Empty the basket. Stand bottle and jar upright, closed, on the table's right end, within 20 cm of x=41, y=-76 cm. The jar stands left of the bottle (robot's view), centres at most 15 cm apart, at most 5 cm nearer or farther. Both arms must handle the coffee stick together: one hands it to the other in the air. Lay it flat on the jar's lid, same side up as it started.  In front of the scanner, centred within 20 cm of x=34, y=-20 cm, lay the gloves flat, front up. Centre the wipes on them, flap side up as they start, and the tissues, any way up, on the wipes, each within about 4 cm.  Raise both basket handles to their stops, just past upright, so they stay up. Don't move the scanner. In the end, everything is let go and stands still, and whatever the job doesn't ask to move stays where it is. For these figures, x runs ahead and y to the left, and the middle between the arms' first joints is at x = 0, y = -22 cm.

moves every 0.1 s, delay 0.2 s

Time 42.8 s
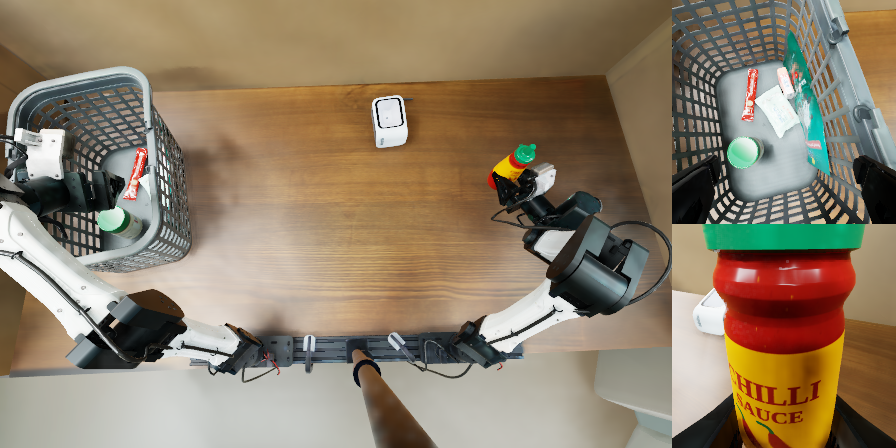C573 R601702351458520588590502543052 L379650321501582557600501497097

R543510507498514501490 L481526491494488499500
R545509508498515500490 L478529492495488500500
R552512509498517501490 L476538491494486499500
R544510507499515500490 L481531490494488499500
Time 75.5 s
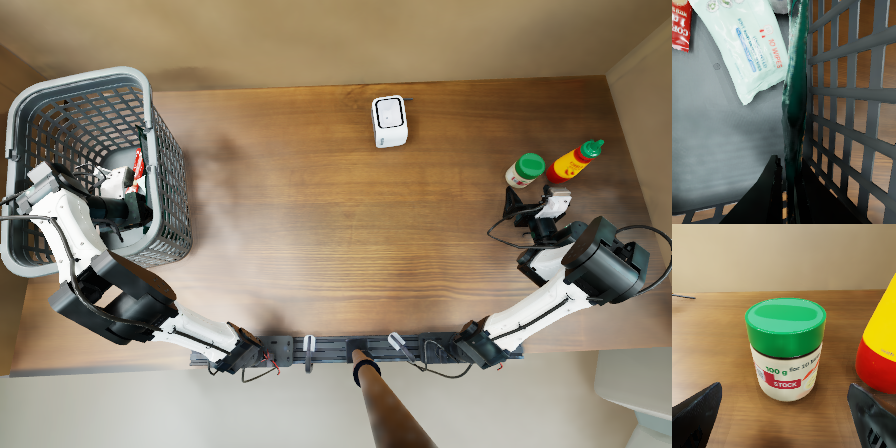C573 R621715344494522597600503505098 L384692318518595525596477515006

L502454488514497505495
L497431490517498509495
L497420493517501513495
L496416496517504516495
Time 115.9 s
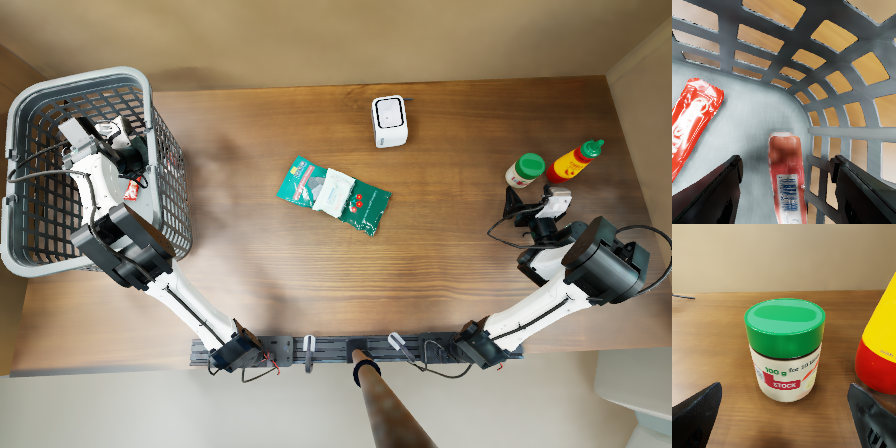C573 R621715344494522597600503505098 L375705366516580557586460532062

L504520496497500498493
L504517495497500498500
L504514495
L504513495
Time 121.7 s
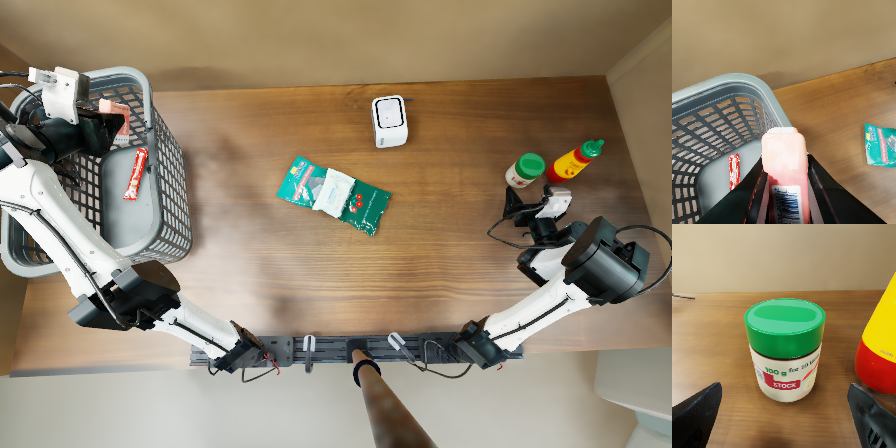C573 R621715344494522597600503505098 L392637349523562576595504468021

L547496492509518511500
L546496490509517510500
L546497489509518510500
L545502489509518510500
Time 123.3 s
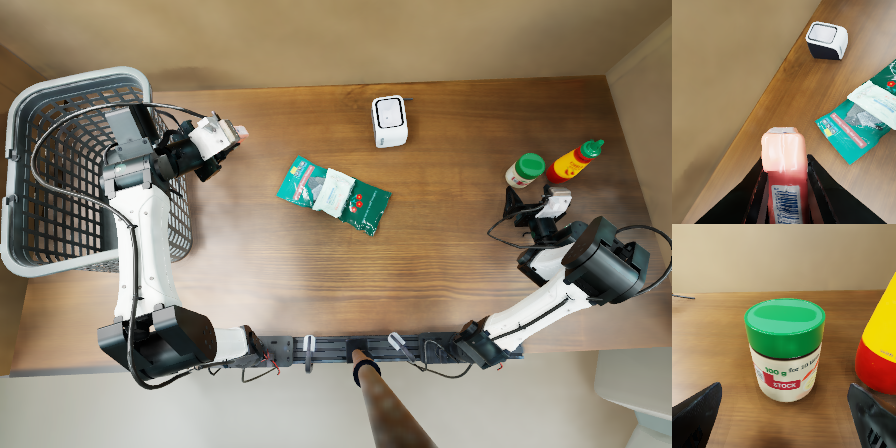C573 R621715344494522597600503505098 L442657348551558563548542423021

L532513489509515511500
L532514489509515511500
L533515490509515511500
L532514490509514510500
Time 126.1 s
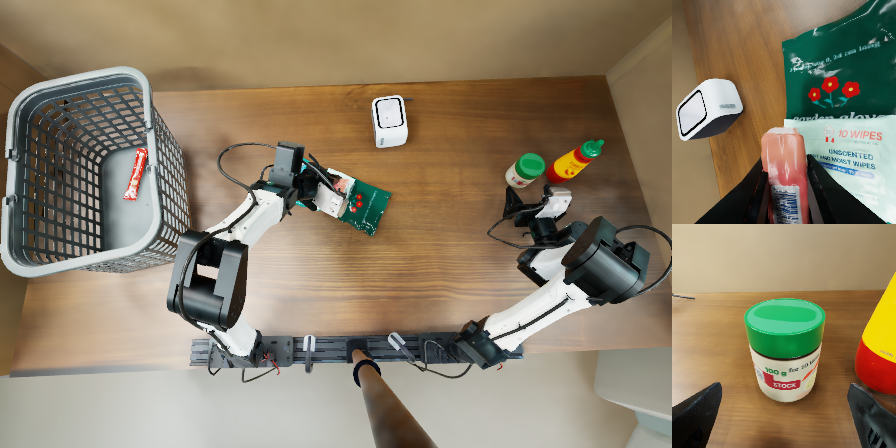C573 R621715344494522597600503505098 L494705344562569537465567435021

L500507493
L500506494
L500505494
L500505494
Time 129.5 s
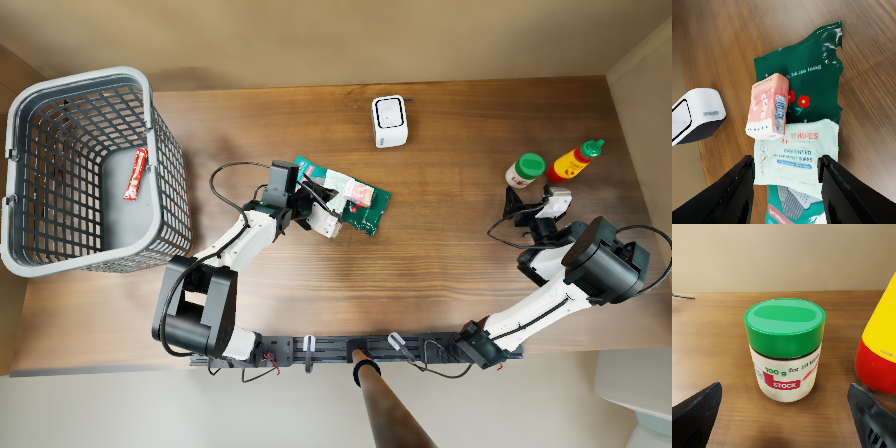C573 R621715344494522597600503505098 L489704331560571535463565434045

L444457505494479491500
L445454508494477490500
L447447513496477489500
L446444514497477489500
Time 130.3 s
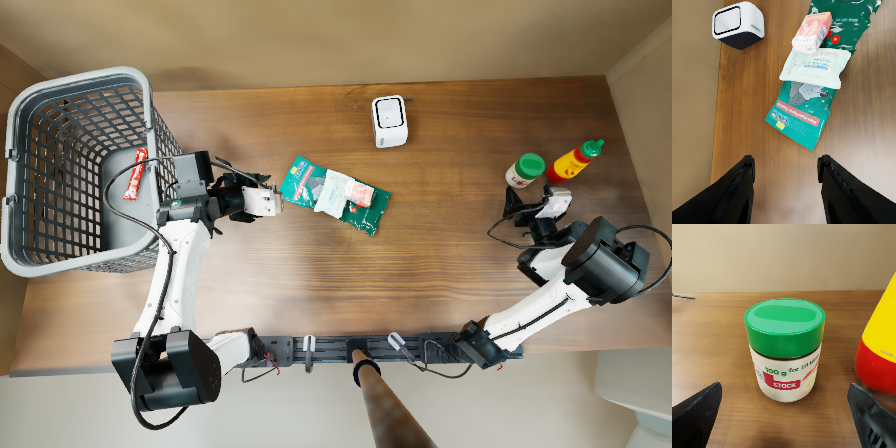C573 R621715344494522597600503505098 L451677331548571551509554416045

L444450512496476489500
L443455512494476489500
L441458511493476489500
L439459511494476490500
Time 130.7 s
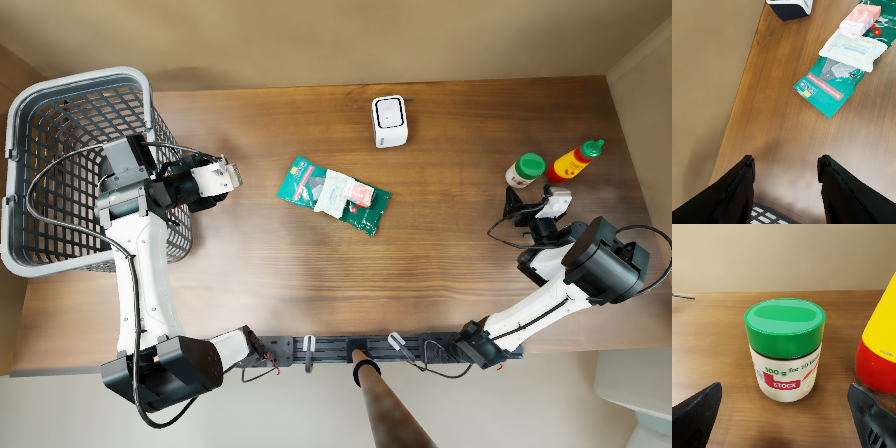C573 R621715344494522597600503505098 L434662333540570559532550419045

L445466511496479491500
L452473509496482492500
L456479507496484492500
L466485506497488494500
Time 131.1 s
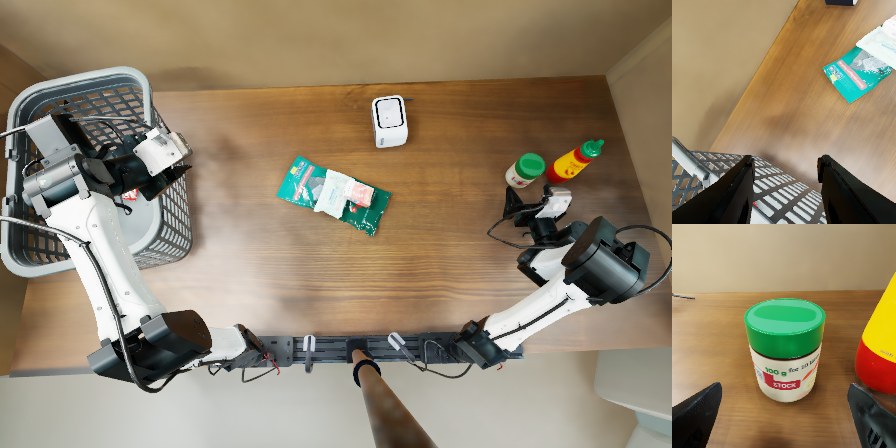C573 R621715344494522597600503505098 L416649335531571563555541427045

L464490505497488495500
L460493505496487494500
L452494505496485494500
L461498504497487495500
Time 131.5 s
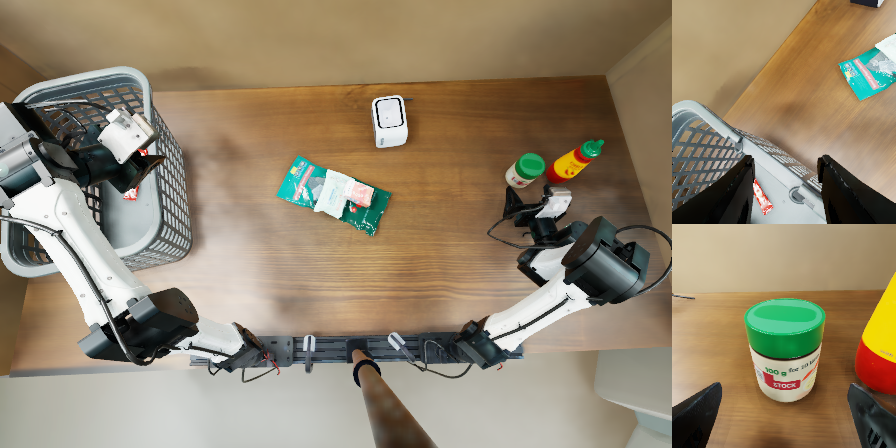C573 R621715344494522597600503505098 L405643336527572564566535433045

L463508505496487496500
L463515504495486495500
L457523505494484494500
L464521503495487495500
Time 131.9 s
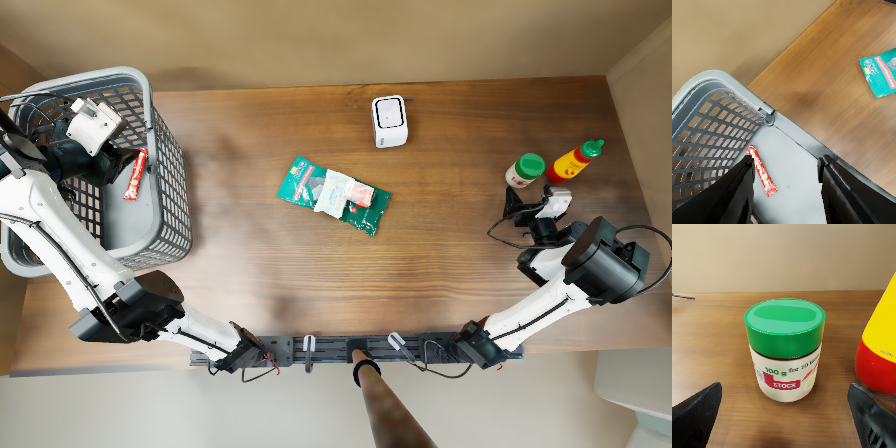C573 R621715344494522597600503505098 L393643338521573565576530442045

L468525504496487496500
L470528505497487497500
L470539503494486494500
L477533499494488494500
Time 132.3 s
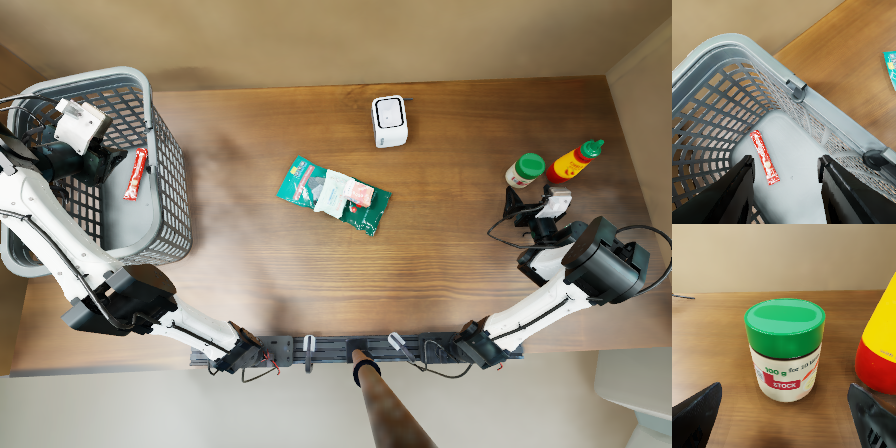C573 R621715344494522597600503505098 L384649340516574565582527450045

L477535500494488494500
L476543502494487494500
L473549502493486493500
L478543499493488493500
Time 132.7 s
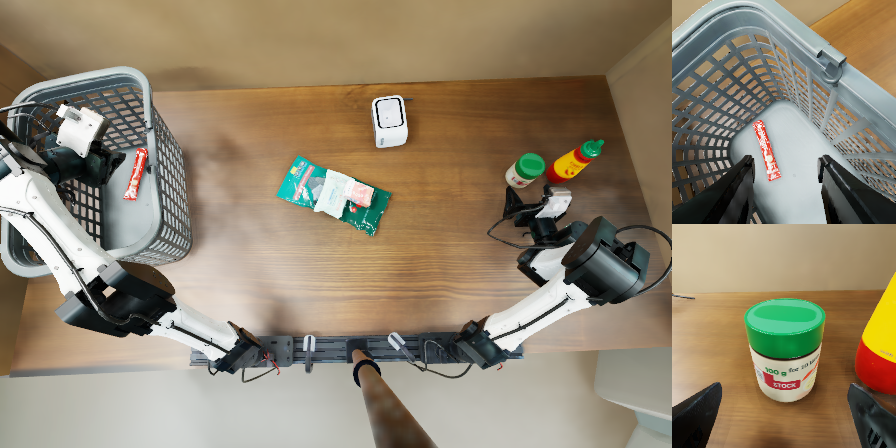C573 R621715344494522597600503505098 L377657342511575565587524458045

L478544499493488493500
L476546501493487494500
L474552501493486493500
L478546498493488493500
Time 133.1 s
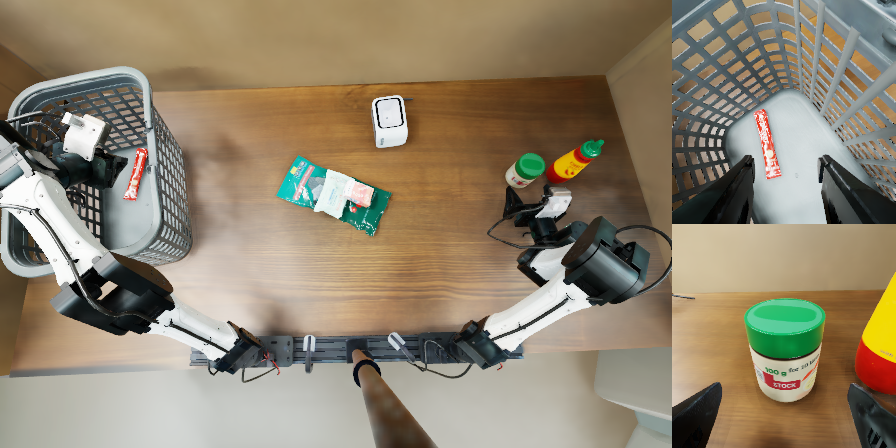C573 R621715344494522597600503505098 L371668345506577564592520467045

L479547497493487492500
L477546500493487494500
L475550500493486493500
L479547498493488493500
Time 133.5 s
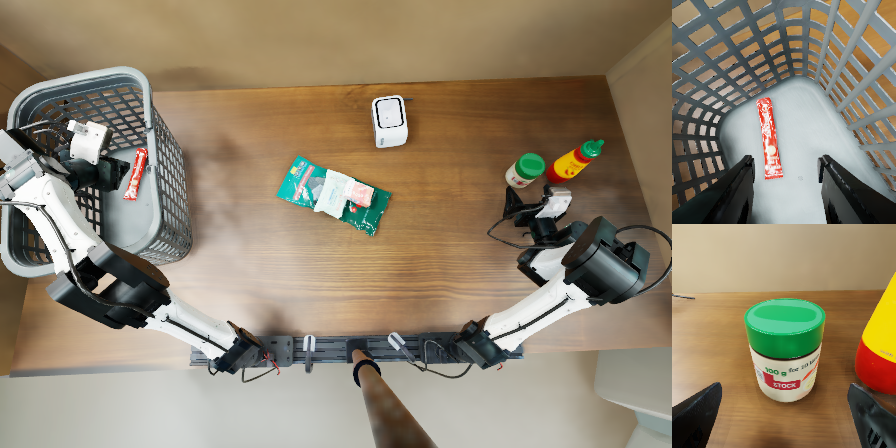C573 R621715344494522597600503505098 L366678346503579562595516475045

L481543496493489494500
L483537496494490495500
L483534496495491495500
L485533496495491495500
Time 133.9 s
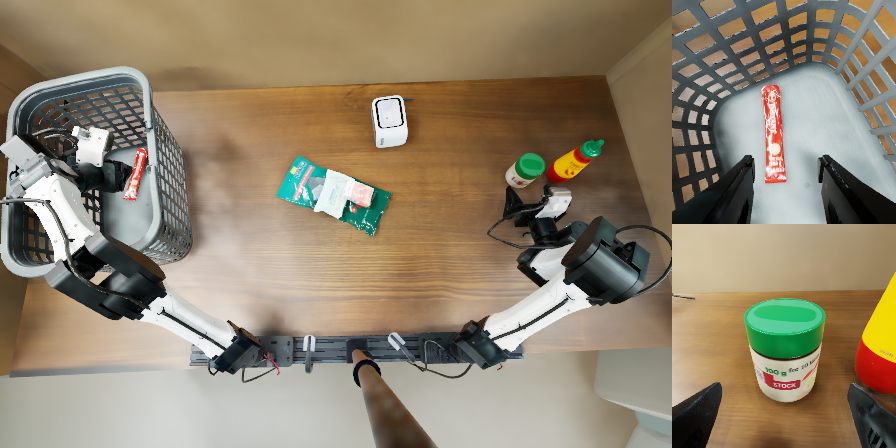C573 R621715344494522597600503505098 L361689348500581558598512484045

L486530495496492496500
L487525495496493497500
L489524494496494497500
L489525495496494497500
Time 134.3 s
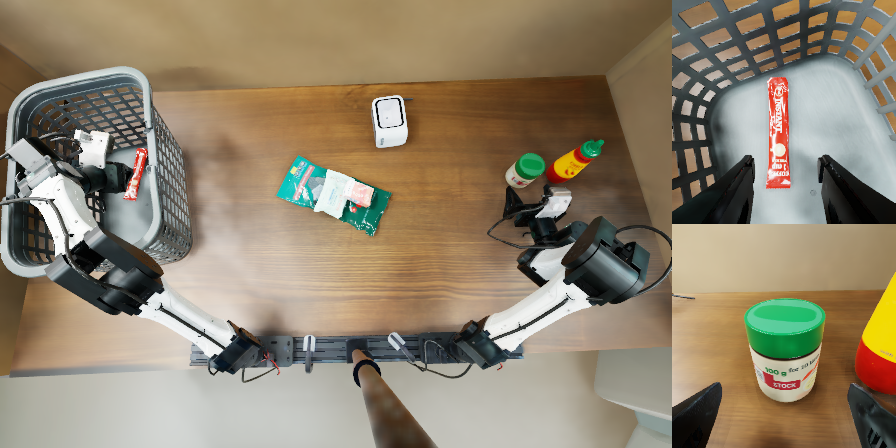C573 R621715344494522597600503505098 L359694349499582557599509489045

L489524495496494497500
L489524495496495496500
L490522495497495497500
L490518495498496498500
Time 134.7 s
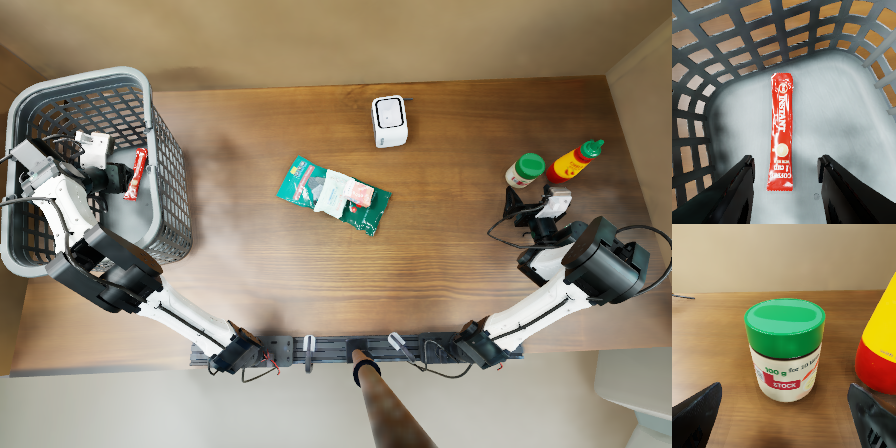C573 R621715344494522597600503505098 L358698349498583556599508491045

L491512495498496498500
L492513493497497498500
L493513494497497498500
L492513494498497498500
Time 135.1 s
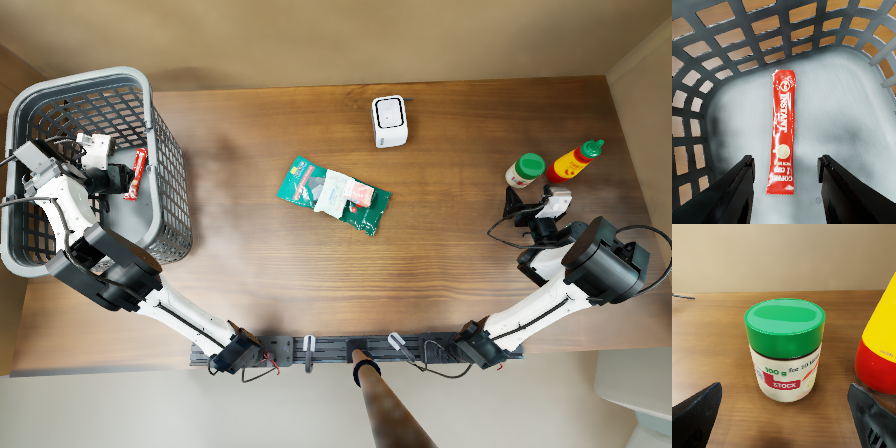C573 R621715344494522597600503505098 L357699349498583556599508492045

L494511495498498498500
L496506497
L498501499
L499498501
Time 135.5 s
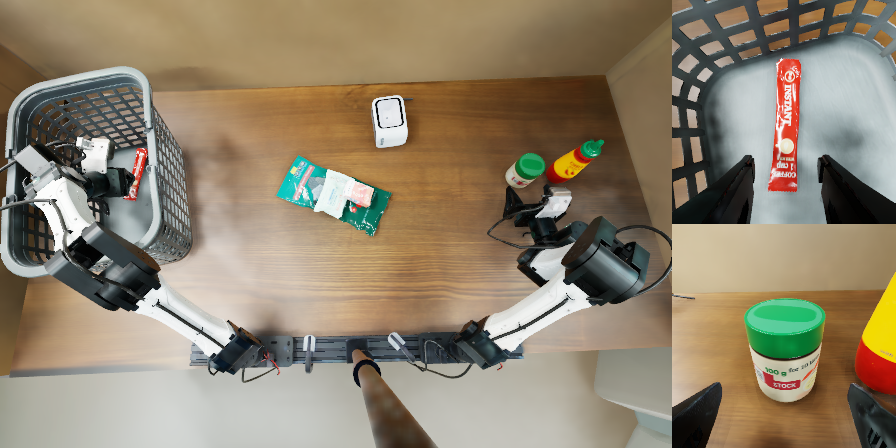C573 R621715344494522597600503505098 L355702348498584554600506494045

L499496502
L499496502
L499496502
L499497501
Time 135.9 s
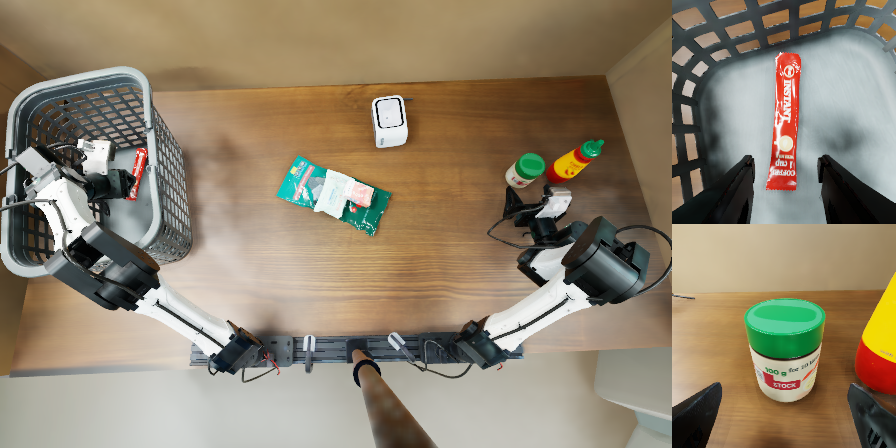C573 R621715344494522597600503505098 L355703347499585553600505495045

hold
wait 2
L500511504
L499521506
L500529507500500498500
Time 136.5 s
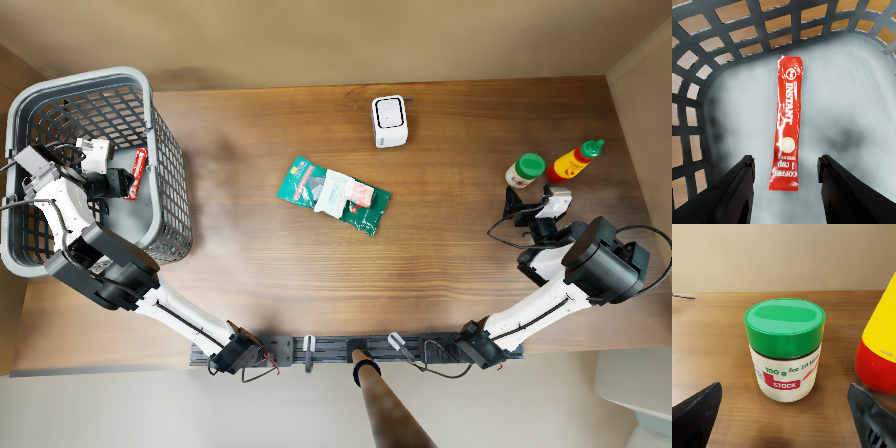C573 R621715344494522597600503505098 L355702348498584554600506495045

L504528503498500496500
L506526502498500496500
L506522504499501497500
L506520504
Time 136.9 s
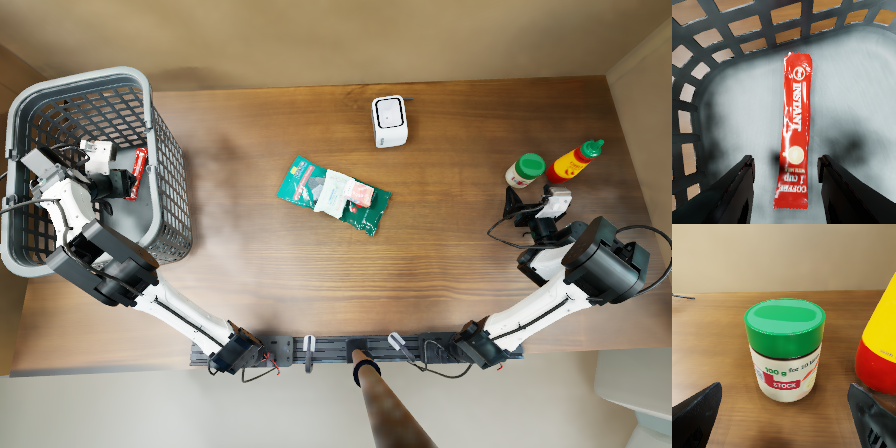C573 R621715344494522597600503505098 L353708350498584554600506495045

L507521504499501497500
L508519504500501497500
L508517504500501497500
L509517503499501497500
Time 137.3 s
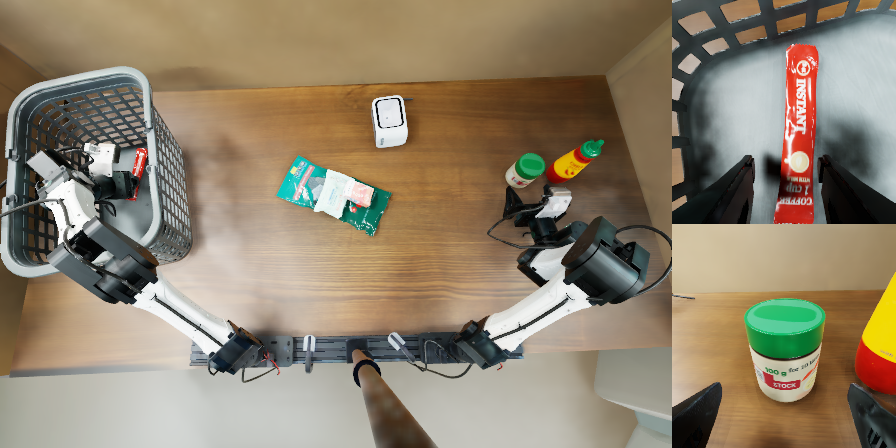C573 R621715344494522597600503505098 L352712351497584554600506496045

L510520503499501496500
L510518503499501496500
L510514502499501497500
L509511502500502497500
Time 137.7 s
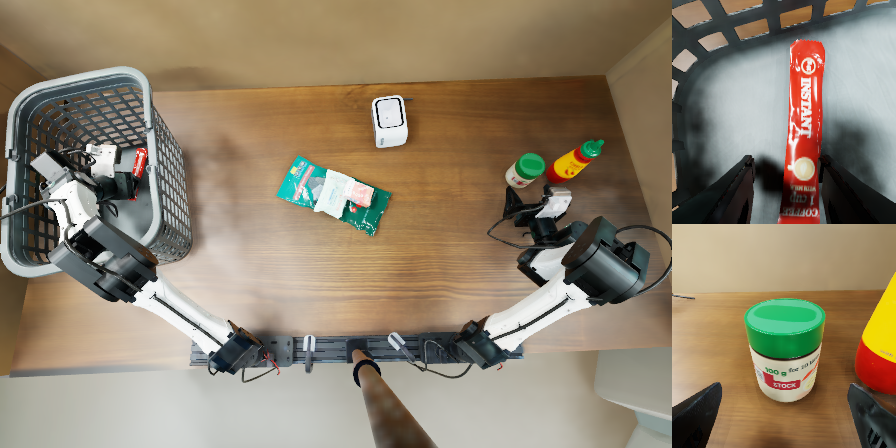C573 R621715344494522597600503505098 L352715351498584554600505496045

L509510501
L509510502
L510509502500502498500
L509509500
L508509499
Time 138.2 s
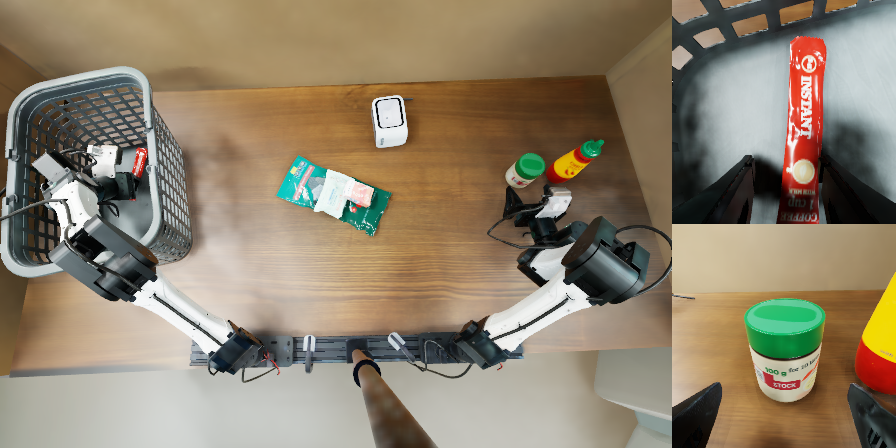C573 R621715344494522597600503505098 L352715352498584555600505496045

L506506499
L504503500
L504503501
L504503500
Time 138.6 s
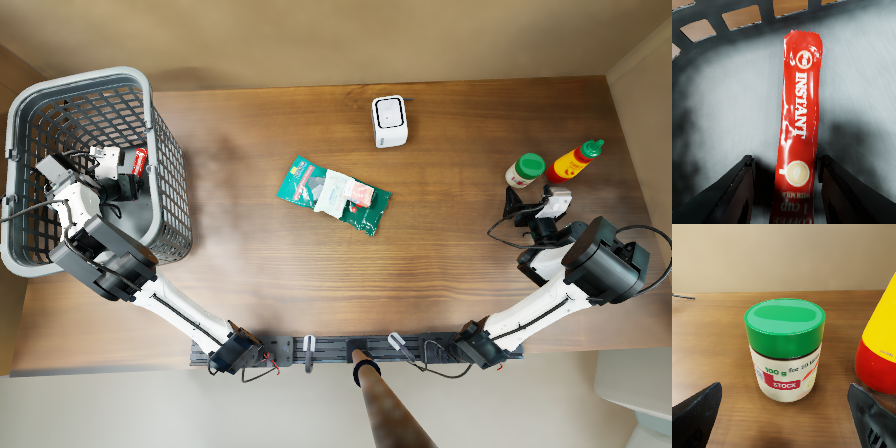C573 R621715344494522597600503505098 L353717351499584555600504496045

L504503500
L503503499
L503503499
L503503499
R500501500500500500495 L503503499499500499495
R500501500500500500495 L503502499499500499495
R500500500500500500495 L503502499499500499495
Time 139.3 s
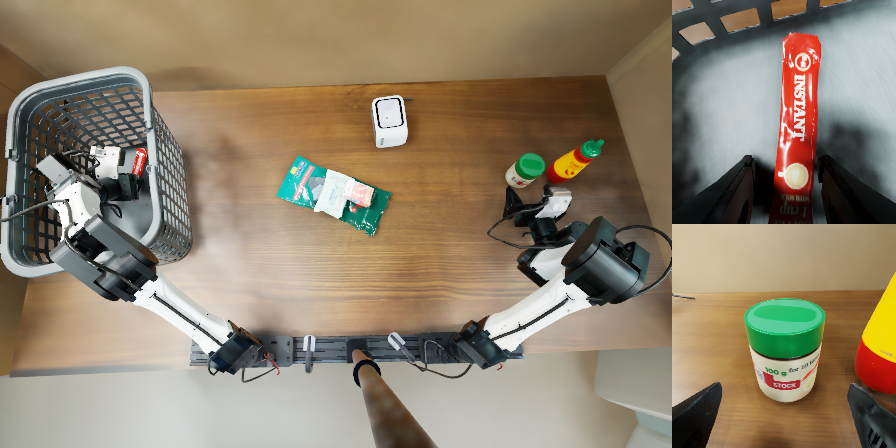C573 R621715344494522597600503505097 L353717352499583555600504495044

R500500500500500500495 L503502499499500499495
R500500500500500500495 L503503498498500499495
R500501500500500500495 L503502499498500499495
R500500500500500500495 L502502499499500499495
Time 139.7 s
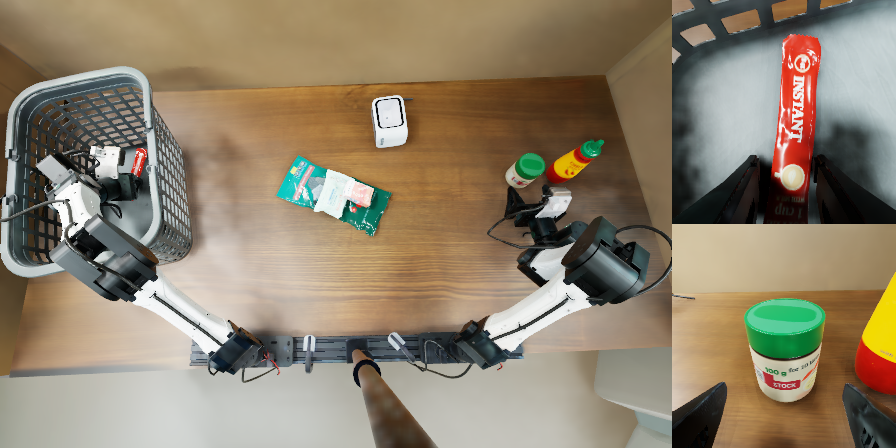C573 R621715344494522597600503505089 L353717352499583555600504495037

R500500500500500500495 L501502499499500499495
R500500500500500500495 L501502499499500499495
R500500500500500500495 L501502499499500500495
R500500500500500500495 L500502499499500500495
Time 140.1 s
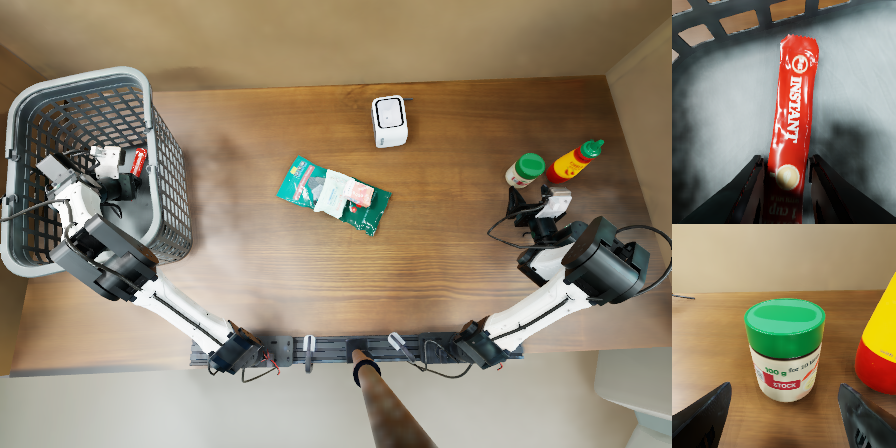C573 R621715344494522597600503505081 L353716352499583555600504495030

R500500500500500500495 L500502499499500500495
R500500500500500500495 L500502499499500500495
R500500500500500500495 L500502499499500500495
R500501500500500500495 L500502499499500500508
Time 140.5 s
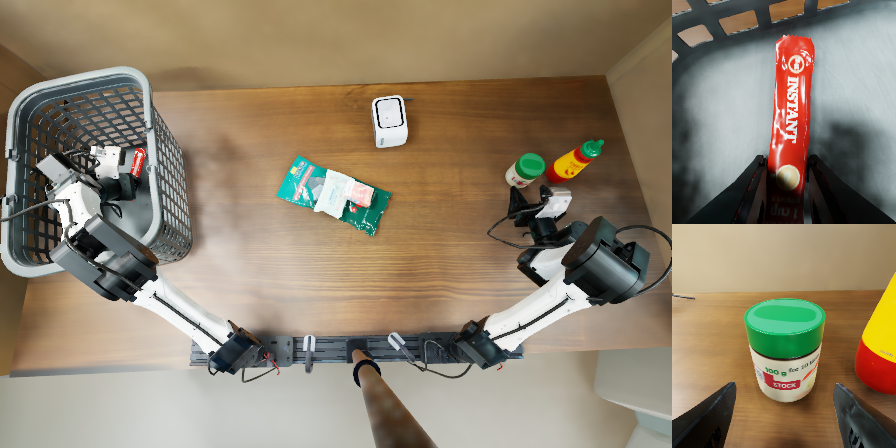C573 R621715344494522597600503505075 L353716352500583555600504495027

R500500500500500500495 L500502499
R500500500500500500495 L500502499
R500500500500500500495 L500502499
R500501500500500500495 L500502499
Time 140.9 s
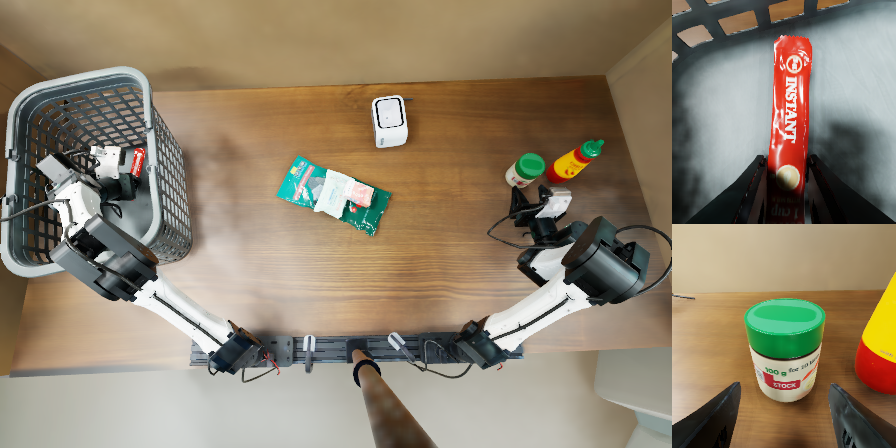C573 R621715344494522597600503505066 L353716352500583555600504495027

R500501500500500500495 L500502499
R500501500500500500495 L500502499
R500501500500500500495 L500502499
R500500500500500500495 L500502499
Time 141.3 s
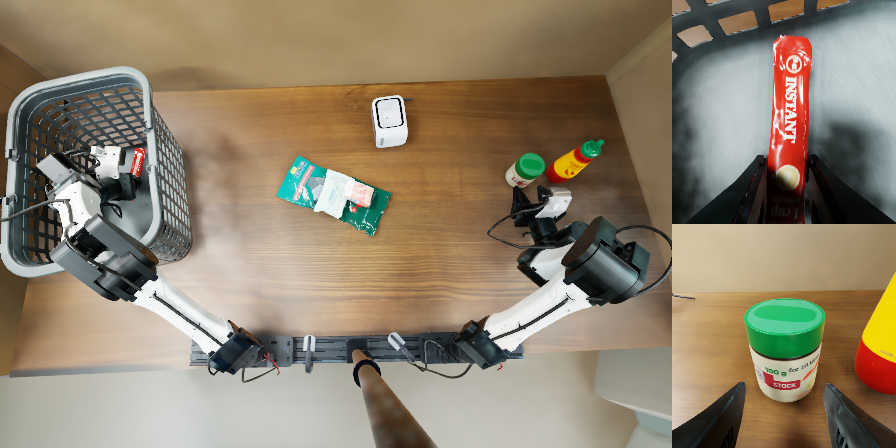C573 R621715344494522597600503505059 L353716352500583555600504495027

R500501500500500500495 L500502499
R500501500500500500495 L500502499
R500501500500500501495 L500502499
R500501500500500501495 L500502499
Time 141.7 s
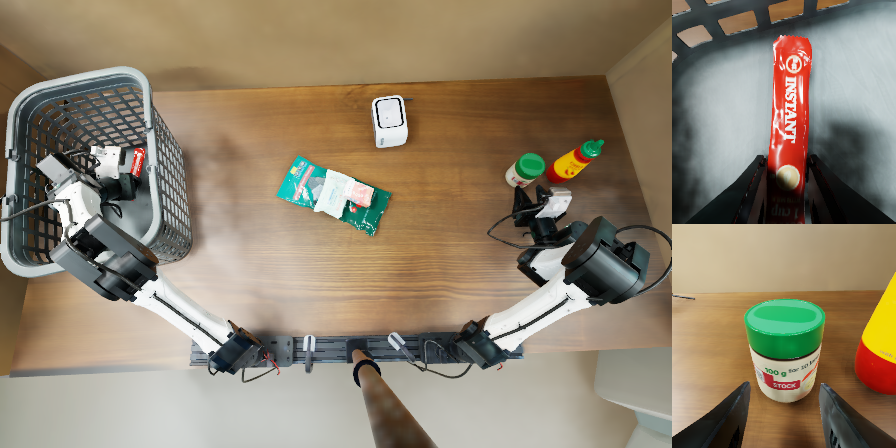C573 R621715344494522597600503505053 L353716352500583555600504495027

L500502499
L500502499
L500502499
L500502499
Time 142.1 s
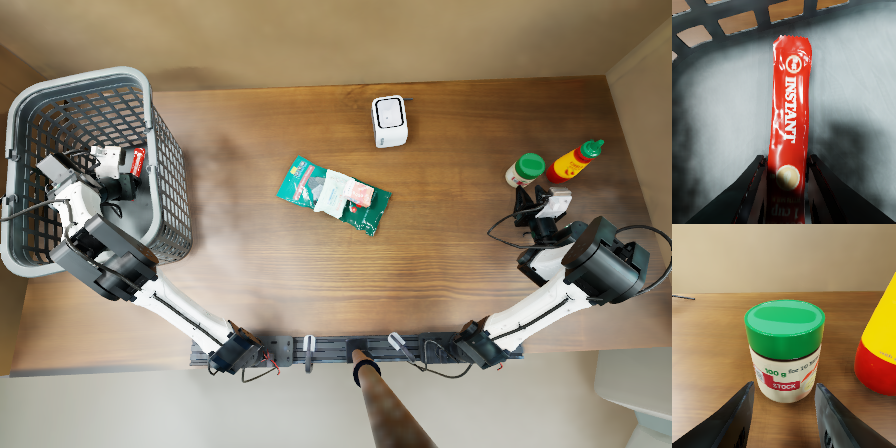C573 R621715344494521598600502505047 L353716352500583555600504495027

L500502499
R487494493500495499500 L500491499
R475489487499489498500 L500480499
R474487487499489498500 L499478500
R475478491502488495500 L498465501502500503500
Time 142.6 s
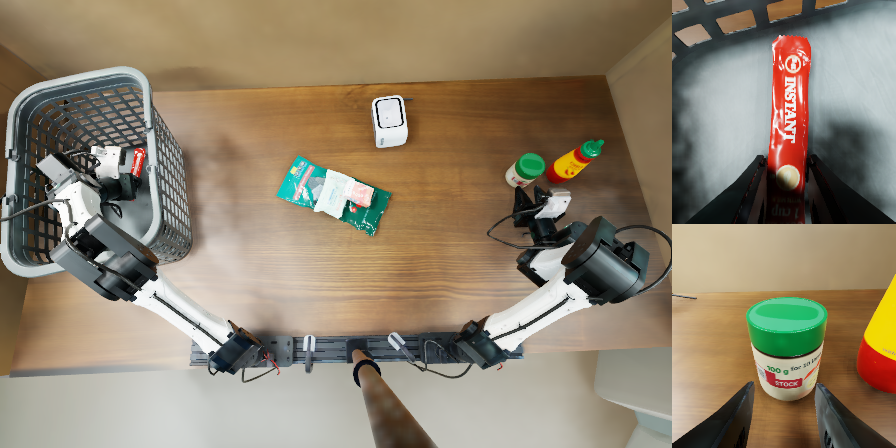C573 R618716342491524597600506508047 L355716351502584553600501494027

R475478492502488494500 L499451501504500505500
R471480491501487494500 L500437501506500507500
R477482494502489494500 L495437504508500509508
R476481496503489494500 L493427504510501511500
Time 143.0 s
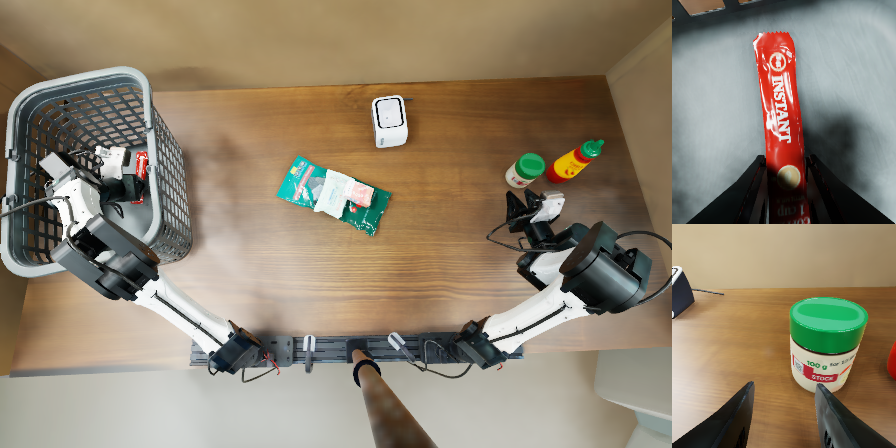C573 R612713340482525595598506517047 L359716349507587549600496493026

R471483496501488495500 L496425500510502510500
R466482496501486495500 L498421499511503510500
R473482497503488494500 L495429502511503510500
R473482498503488494500 L496426503513504510500
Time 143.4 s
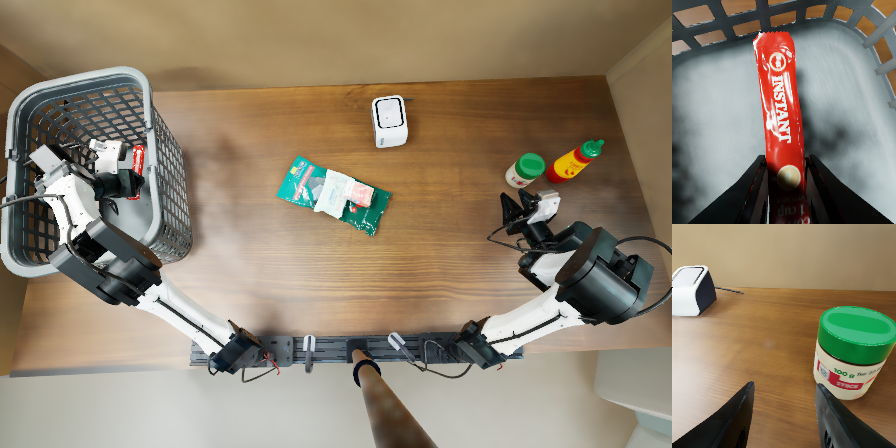C573 R605709338473526592596505527047 L362704348506586550600497492025

R469484497502488495500 L498423503513505510500
R474485498503490495500 L495428505513504511500
R474484497503489494500 L494420505515505512500
R479490496501491496500 L494428505514504511500
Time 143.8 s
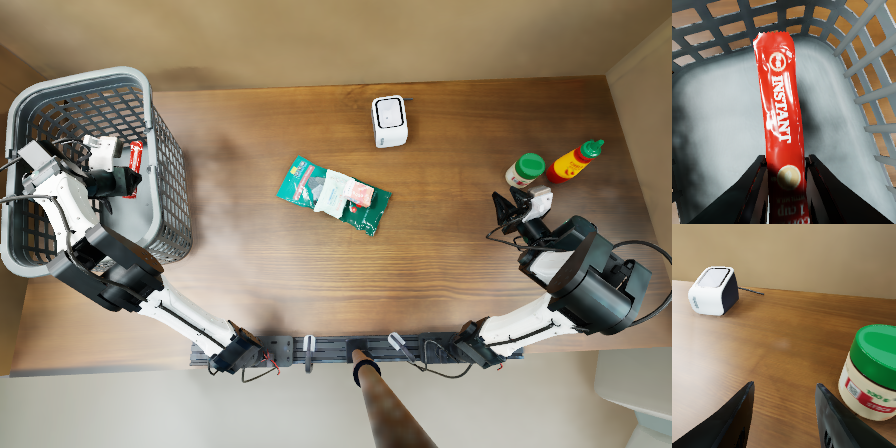C573 R599705338465526590593501536047 L365696346508585552599497489025

R475485497503489495500 L496423503514505511500
R471482498503488495500 L499417501515506512500
R476484499503490495500 L496424502514505512500
R476481500504489494500 L497420501516505512500
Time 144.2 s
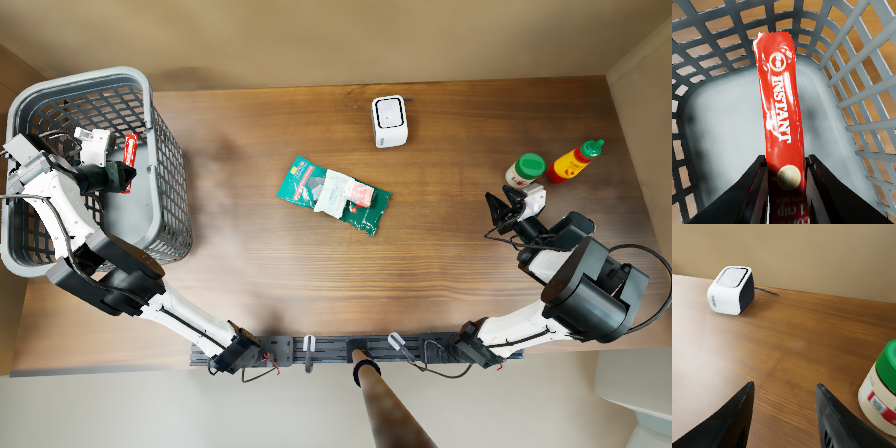C573 R592705337458529586590503543047 L367687346510584554599498485025

R482485500504491495500 L496431501514504511500
R478480501505489494500 L500427499514505511500
R475478502505488494500 L503420497514506511500
R480478503506490494500 L501426498514505511500
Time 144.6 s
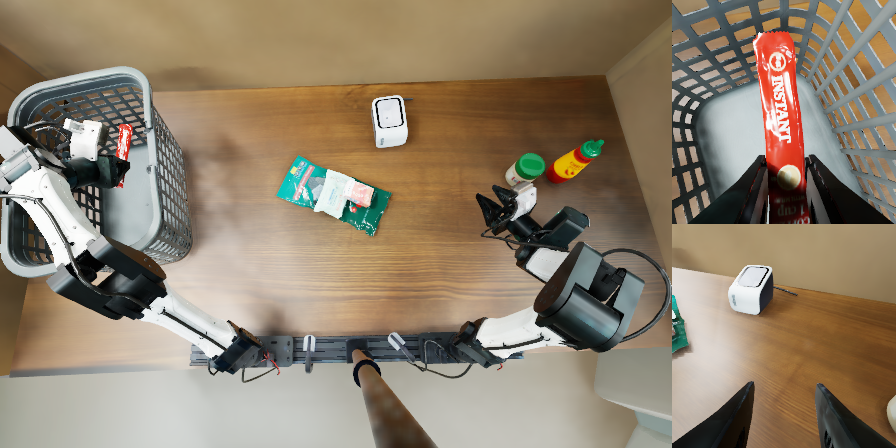C573 R587703337452531582587503549047 L369679346511582557598500482025

R480477503507489494500 L502423498516506512500
R484482502505491495500 L502435497513505511500
R478479502506489495500 L510432497514507511500
R474476502506488495500 L518429496514508511500
